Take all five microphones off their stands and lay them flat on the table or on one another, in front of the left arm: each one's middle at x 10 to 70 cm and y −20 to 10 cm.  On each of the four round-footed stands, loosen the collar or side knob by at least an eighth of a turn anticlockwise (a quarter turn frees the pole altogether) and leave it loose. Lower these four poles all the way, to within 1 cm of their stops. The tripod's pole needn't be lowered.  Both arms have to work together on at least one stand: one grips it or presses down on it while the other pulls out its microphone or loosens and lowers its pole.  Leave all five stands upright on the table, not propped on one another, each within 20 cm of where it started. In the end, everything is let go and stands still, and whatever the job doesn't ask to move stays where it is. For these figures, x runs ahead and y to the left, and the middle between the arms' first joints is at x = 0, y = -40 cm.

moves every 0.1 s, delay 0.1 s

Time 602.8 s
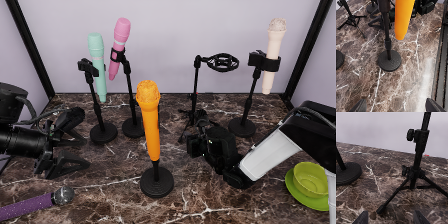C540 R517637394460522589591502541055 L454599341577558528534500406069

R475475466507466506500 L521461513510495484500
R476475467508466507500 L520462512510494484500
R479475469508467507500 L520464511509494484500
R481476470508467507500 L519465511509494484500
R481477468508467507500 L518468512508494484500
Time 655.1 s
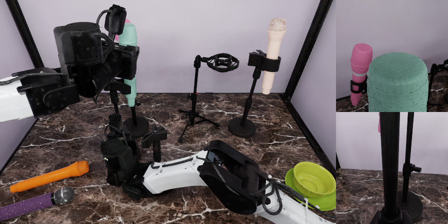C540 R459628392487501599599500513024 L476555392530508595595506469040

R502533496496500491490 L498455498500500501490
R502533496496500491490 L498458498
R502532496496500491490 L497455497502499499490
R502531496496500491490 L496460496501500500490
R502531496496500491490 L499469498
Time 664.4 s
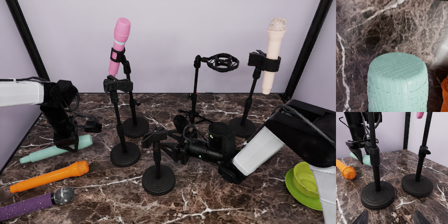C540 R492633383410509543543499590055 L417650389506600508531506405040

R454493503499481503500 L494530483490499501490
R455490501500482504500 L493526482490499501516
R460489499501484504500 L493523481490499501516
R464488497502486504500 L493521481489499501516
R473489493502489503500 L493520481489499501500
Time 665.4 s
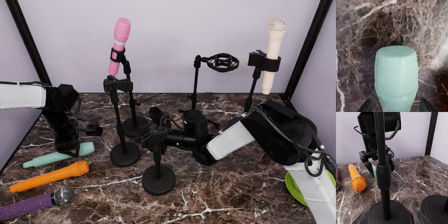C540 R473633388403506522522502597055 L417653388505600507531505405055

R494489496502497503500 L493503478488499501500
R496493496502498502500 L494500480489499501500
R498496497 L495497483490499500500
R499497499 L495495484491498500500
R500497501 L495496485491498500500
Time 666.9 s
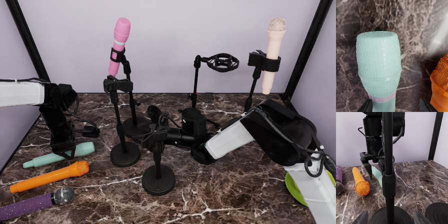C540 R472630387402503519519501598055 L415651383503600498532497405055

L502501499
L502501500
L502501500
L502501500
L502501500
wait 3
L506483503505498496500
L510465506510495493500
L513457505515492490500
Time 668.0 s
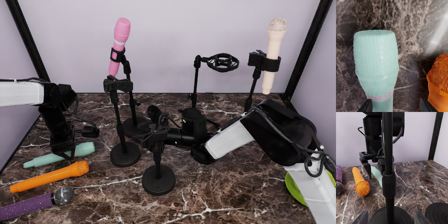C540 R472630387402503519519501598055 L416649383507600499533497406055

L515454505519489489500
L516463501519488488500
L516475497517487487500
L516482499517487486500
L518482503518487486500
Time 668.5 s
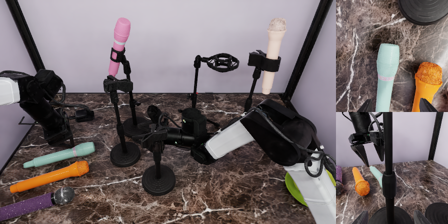C540 R472630387402503519519501598055 L420634382520595523547511412055

L518479506520486486500
L518477508521486485500
L518478509521486485500
L517478510521485484500
L517479510521485485500
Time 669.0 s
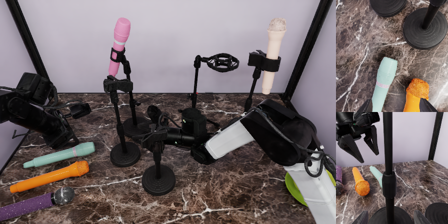C540 R472630387402503519519501598055 L427626379531584545561519423055

L517480510521485485500
L515479511521484485500
L514479512522483485500
L514477513522481485500
L514474514523481484500
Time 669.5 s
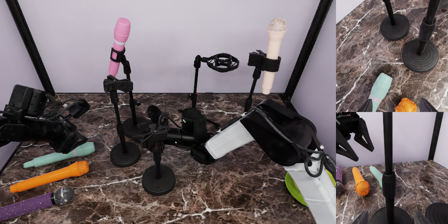C540 R472630387402503519519501598055 L434622377538567563574520435055

L514471514523480483500
L513469515524479482500
L514465513524478482500
L514462513524477482500
L515458511525477481500
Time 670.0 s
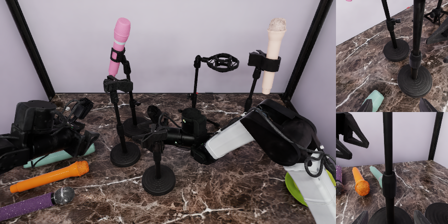C540 R472630387402503519519501598055 L444615376538547580584518449055

L515456511525476480500
L515457509524475480500
L515456508524474480500
L508461507520477482500
L501465507516480484500
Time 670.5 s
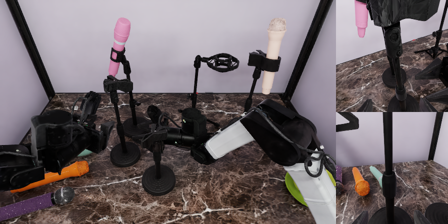C540 R472630387402503519519501598055 L457605375531521593593513466055

L495469507512483486500
L496472506510486488500
L499476505509489490500
L502480503508491491500
L503482503507491492500
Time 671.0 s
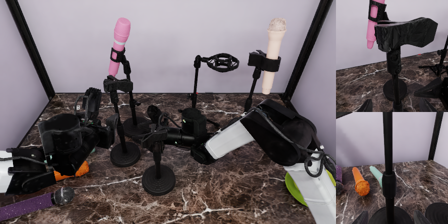C540 R472630387402503519519501598055 L458600376523512597597507476055

L501483503506492493500
L499484504505493494500
L496487504504494495500
L496488503504494496500
L496489503504494496500
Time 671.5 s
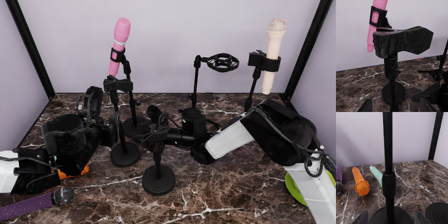C540 R472630387402503519519501598055 L459598376521509597597505478055

L496489503504494496500
L497491503503495496500
L498494502502497498500
L499497501
hold
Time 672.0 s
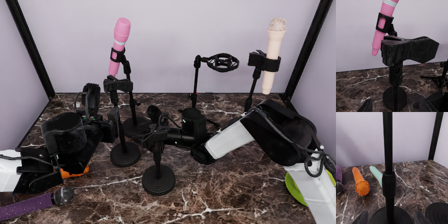C540 R472630387402503519519501598055 L458595377516505599599501484055

hold
L501502500
L501502500
L501502500
L501502500
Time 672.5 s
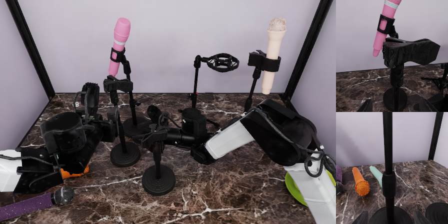C540 R472630387402503519519501598055 L458595377516505599599501484055

L501502500
L501502500
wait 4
R494502501 L503501506500501500500
R488503503499501499500 L506501512500502500500
R478503504 L509500521
R471505504498501498500 L508498528
R470506504 L506496531
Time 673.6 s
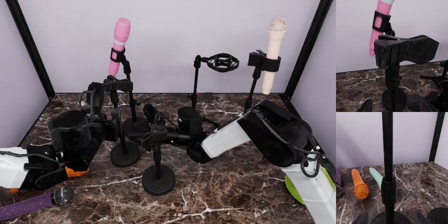C540 R467629387402502519519500598055 L460597380517506598598503482055

R471507505498501498500 L505495530502501498500
R478507505498501498500 L504494525502501497500
R482507506 L503493521502501497500
R489505505 L502492514503500497500
R492504504499501499500 L500492510503500497500
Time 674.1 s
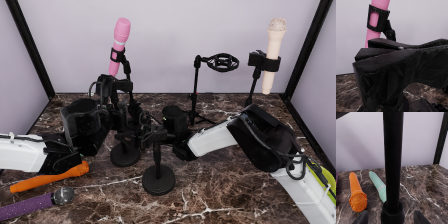C540 R456629389402503518518501598055 L462598391517508598598504483055

R496504503 L499492506503500497500
R498502501 L499493504502500497500
R499502500500501500460 L499493503502500497460
R499501500500501500460 L499493503502500497460
R500501500500501500460 L498494503502499497460
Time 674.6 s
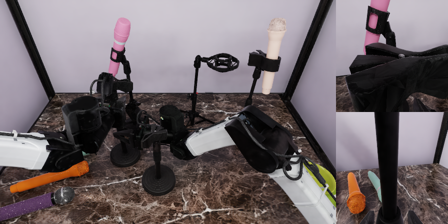C540 R456630389402503518518501598024 L462597392517507598598504483024

R500501501500501500476 L499494502502500497476
R500501501500501500477 L499494502502500497477
R500501500500501500477 L499494502502500497477
R500501500500498500490 L500495501502504497490
R500501499500495500490 L500495501502508497490
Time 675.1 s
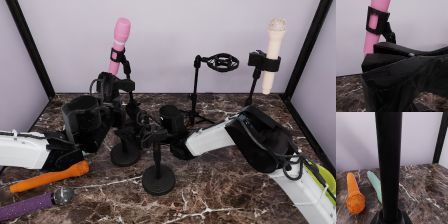C540 R456630390402503519519501598024 L462597392518507598598504482024

R499502496500490500490 L502495500501516497490
R499502492500484500490 L503495497501522498490
R500503487499479499490 L505495493501527498490
R500504482499475499490 L506495489501530498490
R502504481499474499490 L508496488501532498490
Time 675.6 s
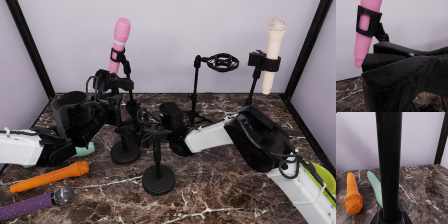C540 R455630392401503512512501599024 L462597395537508592593503462024

R502504480499474499490 L509496486501533498490
R503504480499474499490 L509496485501533498490
R503504479499473499490 L510496483501533498490
R504504478499473499490 L509496482500533498490
R505504478498473499490 L510496482500533498490
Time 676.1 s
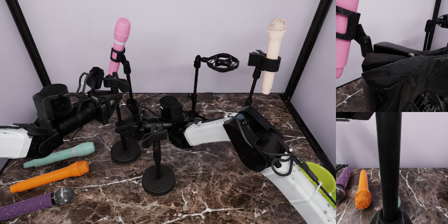C540 R455630392400503493493502600024 L462597395566508575575502434024

R506504479498473498490 L511495482500533497490
R508504481498474498490 L512495484499533497490
R509504483498475498490 L513495484499534497490
R509504484498476499490 L513495483499535498490
R507503485499478499490 L512495483499531498490
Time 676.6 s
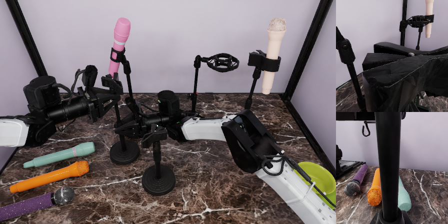C540 R455630390404502473473503596024 L462597394587506549549500413024

R506502486500481500490 L511495483499527498490
R506502486500486499533 L510496483499519499490
R506501488500489500533 L508496485499513499490
R506501488500491500530 L508496486498509499490
R505500492500494500500 L506498489497506499490
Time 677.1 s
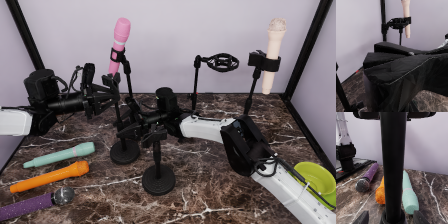C540 R455629389407502462462501593055 L463596393594505533533501406024

R512501497500495500500 L505499491497505499490
R519500501500495500500 L505499492497504499490
R530501508499496499500 L504500493497503499490
R538497513 L504500495496502500490
R541488519 L503503496498501499490
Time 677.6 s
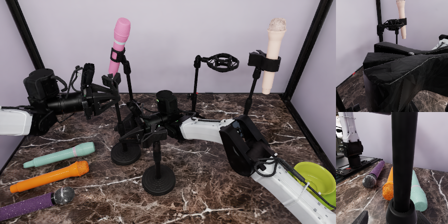C540 R459636386410503457457505590056 L464596391595504530530502404024

R539475522503500503500 L503506497
R529465518505500505500 L501516498500500499490
R521464510505499505500 L500526499
R513469503504499504500 L499538499
R510474501503499502500 L498546500
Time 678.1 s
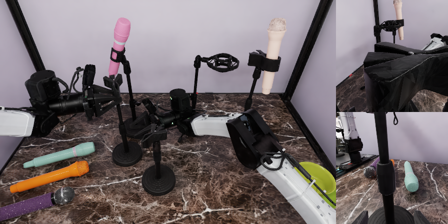C540 R469636393409502459459505591056 L465599390596503527527501404024

R508476500502499502500 L498537500
R507475501502499502500 L498534500
R507475501 L498531499
R507475501502499502500 L498531498
R506476500502499502500 L497531499
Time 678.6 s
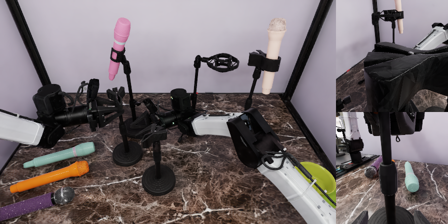C540 R469634393409502458458504591056 L465609390596502527527501404024

R504482500 L497527499499498501490
R503492501 L497523499498498501490
R502503502 L497521499498498501490
R502509503 L496519498498497501490
R501509503 L496520498498497502490
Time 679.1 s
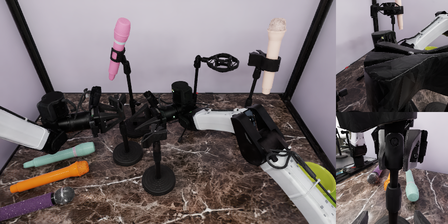C540 R470627392410501457457500590056 L465614390596502526526501404024

R501508502 L496521498497497502490
R500508501 L496523498496497502490
R499508500 L496522498496497502533
R499507500 L496520498496497502533
R499507500 L496517498497497502530
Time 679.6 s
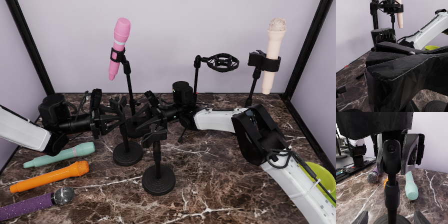C540 R470628393409501458458501591056 L465616390596502526526500403054

R499507500 L496516499498497502500
R499507500 L496516499498497502500
R499506500 L496516499498497502500
R499506500 L496514499499497502500
R499506500 L497509501500497502500
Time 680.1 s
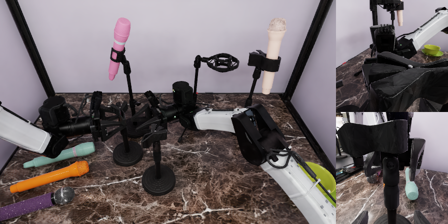C540 R470628393409501458458501591056 L465618389596504526526497404056

R499504500 L498503502502498501500
R499502500 L498500503503498501500
L499499503
L499500502
hold
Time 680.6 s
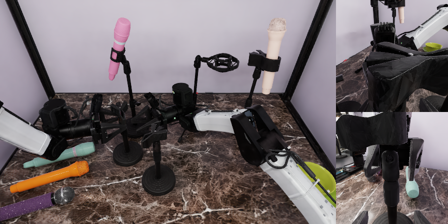C540 R470629393409502458458502591056 L465620389596505528528499404056

hold
hold
R502497504501506500500 L489498494500502500500
R504496508501513500500 L478497489
R509495508500519499500 L470494483500502499500
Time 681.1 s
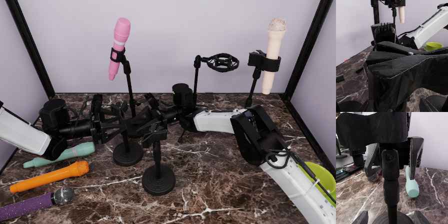C540 R470632393409502459459504591056 L464621389596505528528498404056

R513479509502523500500 L465485481503502497500
R514459512507526503500 L472472476506502495500
R515448516510528505500 L479466473508502494500
R517450519511529505500 L488465471507503495500
R518458519509530504500 L494464471506503495500
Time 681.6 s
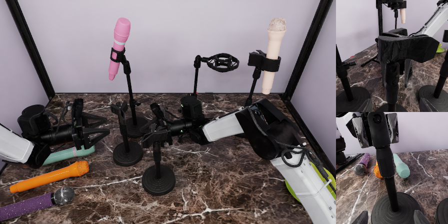C540 R476638392402509484485514598056 L452619384595503531531499405056

R520465519508530504500 L500465474505502496507
R521466519507531503500 L503467476504501496507
R522464519508531504500 L507470479503501497508
R523460519508531504500 L510473481502501497500
R525458519509530504500 L512477483500500497506
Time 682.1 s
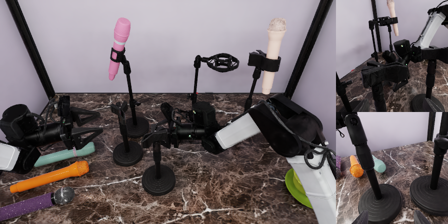C540 R486638397404516523525513596056 L452605374596495529529510405065

R525459516509530504500 L513480485498500498500
R526460514508530504500 L513482487497499498500
R527462513508530504500 L514482489497499498500
R530462514508530504500 L514483491497499499500
R532462515508530504500 L515483493497499499500
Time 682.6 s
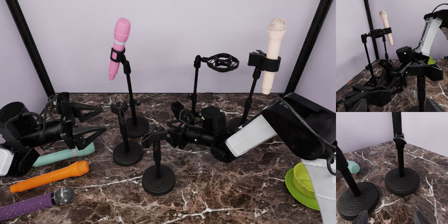C540 R495637400416520550553510584056 L457598368596492527528513405069

R535462514508530504500 L515480493498500499500
R536462514508530504500 L515475492501501498500
R538463512507530504500 L510477496
R540464512507531504500 L505481500
R542466511507531503500 L501487503
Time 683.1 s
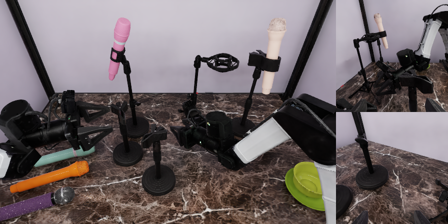C540 R509636403441523578580505559056 L463594364597491525526511404069

R543468511507531503500 L501488503
R545471510506531503500 L501487502
R547473509505531502500 L501487502
R548475508504531502500 L501488501
R549476507504531502500 L500492499
